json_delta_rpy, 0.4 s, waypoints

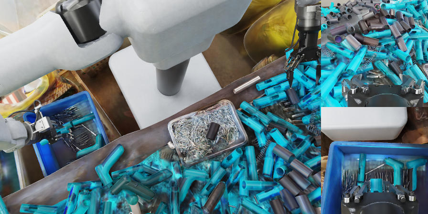R 26 -510 -102, 0 24 -97, 100 -1 -1, 27. L 298 315 154, 79 -25 -56, -28 -96 3, 88. Camera 274 -195 973, -15 7 -99, 45 89 0

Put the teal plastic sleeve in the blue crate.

{"right": {"position": {"x": -14.9, "y": -25.7, "z": -116.5}, "rotation": {"roll": -0.2, "pitch": -0.4, "yaw": -3.5}, "grip": 0.00}}
